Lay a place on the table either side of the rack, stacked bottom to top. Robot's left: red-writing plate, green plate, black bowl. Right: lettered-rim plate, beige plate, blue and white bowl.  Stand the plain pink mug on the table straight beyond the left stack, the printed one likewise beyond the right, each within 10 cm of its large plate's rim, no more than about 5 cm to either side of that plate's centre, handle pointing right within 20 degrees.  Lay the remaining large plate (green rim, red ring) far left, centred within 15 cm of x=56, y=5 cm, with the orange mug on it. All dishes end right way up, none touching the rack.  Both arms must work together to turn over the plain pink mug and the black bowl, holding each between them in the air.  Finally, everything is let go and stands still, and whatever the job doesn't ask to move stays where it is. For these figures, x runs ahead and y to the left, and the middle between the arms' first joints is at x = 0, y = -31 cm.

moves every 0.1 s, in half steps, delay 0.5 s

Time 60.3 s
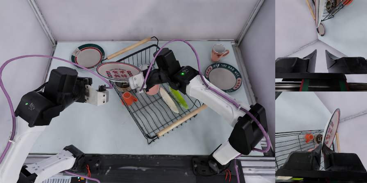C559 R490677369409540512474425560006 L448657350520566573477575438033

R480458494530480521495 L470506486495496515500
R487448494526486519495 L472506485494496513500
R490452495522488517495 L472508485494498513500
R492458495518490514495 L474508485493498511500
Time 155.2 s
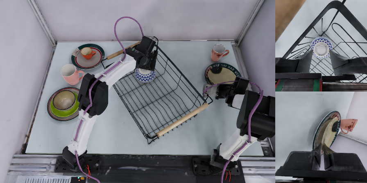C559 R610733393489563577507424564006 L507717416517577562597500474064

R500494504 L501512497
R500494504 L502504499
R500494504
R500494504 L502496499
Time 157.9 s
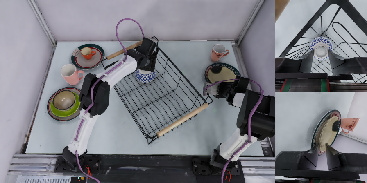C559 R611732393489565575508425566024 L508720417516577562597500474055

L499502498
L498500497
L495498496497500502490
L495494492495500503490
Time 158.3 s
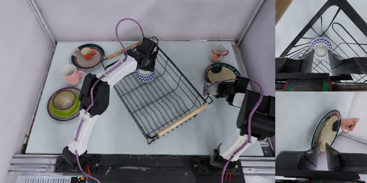C559 R611732393489565575508425566024 L508719417516577562597500475052

L496478486493500504490
L498464482493500504490
L502446485
L508428486
L514414489503502498490
L517412489
L521416496507500496490
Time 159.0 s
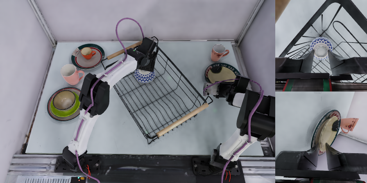C559 R611732393489565575508425566024 L506719415514579559597502475052

L523422502508498495490
L517446504508498495490
L507466500505496497490
L499482498
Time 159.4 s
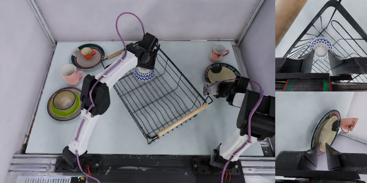C559 R611732393489565576508425565024 L508710413514580558596502474052

L498480501505496497490
L503476508507496496490
L504472510508496495490
L504472510508496495490
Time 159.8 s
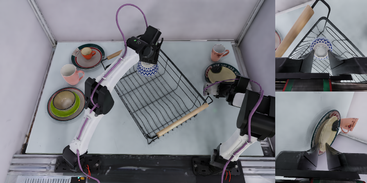C559 R611732393489565576508425565024 L511702414516579560596501472052

L505476508508498495490
L504480507507498496490
L506482506507500496490
L505484504504500495490
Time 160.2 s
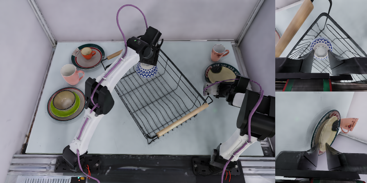C559 R611732393489565576508425565024 L510703413515580559596502473052

L505484504
L503486501
L503486501
L502490499
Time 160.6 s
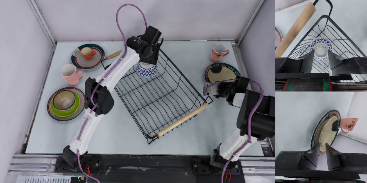C559 R611732393489565576508425565024 L510702413514579560597502475052

L502490499
L502492499
L502492499
L502492499
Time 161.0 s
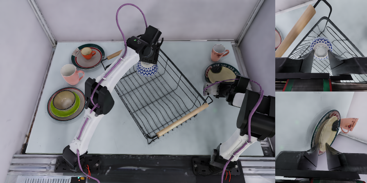C559 R611732393489565576508425565024 L510702414515578560597501475052

L501494497
hold
L498502497
L498502497
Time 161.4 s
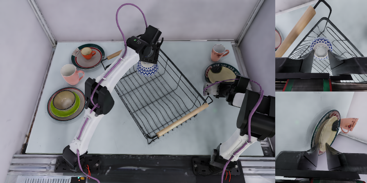C559 R611732393489565576508425565024 L510701414515578561597501475052

L498502497
L498502497
L498502497
L498502497
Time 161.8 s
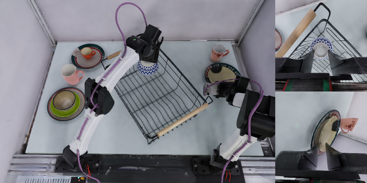C559 R611732394489565576508425565024 L511700414516577561597500475052

L496502498
L496502498
R492500472497498502500 L498484478490502487490
R487498445492498505500 L499468461480502472490
R478480415489498516500 L497430450473500449490
R468474392484496527500 L497400450468496430490
R455454427483498553500 L502388473469490416490
R438444468483498579500 L513394490470488410490
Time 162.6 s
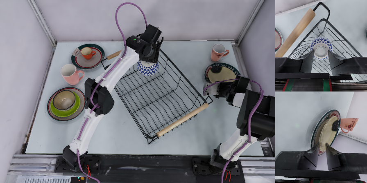C559 R611732394489564576508425565024 L511700414517578561597499474052

R408438500482494596500 L541412505471492407490
R395426516484494604500 L568424519472496406490
R380426508482492608505 L587426533475500403490
R369426501479490610505 L590424543475502400490
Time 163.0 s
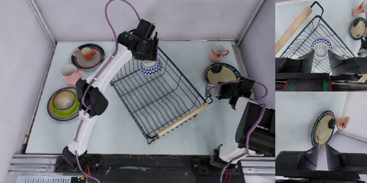C559 R608718385484560578514423562024 L510682407541574553591465479052

R362412501479486610505 L587428552474504401490
R362398501478484608500 L586430559474506401490
R372378502476480605500 L587444561471506405490
R381364501476478602500 L588474563465508409490
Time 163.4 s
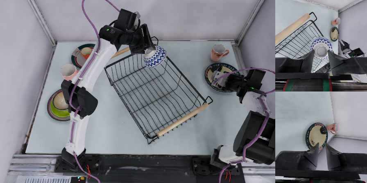C559 R598702390460547579543434562026 L515670408565559548570429491052

R387354500471472598500 L579520552461508430490
R389352496466468594500 L568544540462508451490
R397360493464468586505 L548542524474508469490
R405376495461468578505 L531530516486506481490
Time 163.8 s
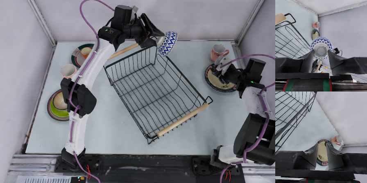C559 R582690392440530574562460567029 L524656413583532546537407498052

R427424500460474560500 L524524509494508487490
R447460505461480548500 L520526506499508491490
R471488506469490529500 L517534508500506496490
R486504508477496519500 L516538511501506497490
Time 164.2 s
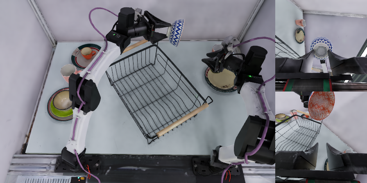C559 R566665393423505564564492577030 L532658420589517543511402516052

R496512509483498511500 L515540509
R498514513488500507500 L512540509
R500518514489500505500 L508526505
R500520514490500504500 L503504501
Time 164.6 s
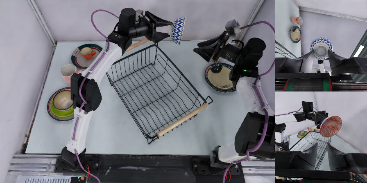C559 R556654392416493554553517583034 L533655419590513542506402518052

R501520513492500503500 L499486498
R501514509494500501500 L496482498
R500506504 L496486498
L496488498
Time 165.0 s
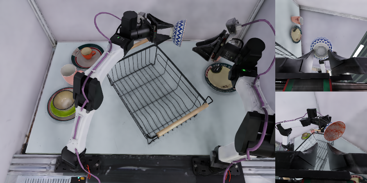C559 R556652391416492554551522583034 L535662421591514539507402519052

L496488498
L496488498
L496488498
L496488498
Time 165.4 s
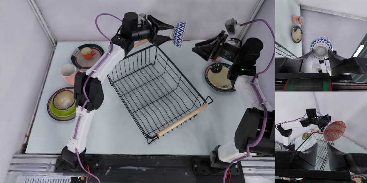C559 R556655393416493554551526582034 L535662421591513539506402519052

L496490498
L496488498
R483504518497502502500 L496490498
R463506535495504503500 L498490497
R443508549493504504500 L498490497
R439514557490506504500 L497490499
R449514551492506503500 L497490499
R461510543496508500500 L497490499
R474508530500506500500 L498490497
R483504522 L498490497
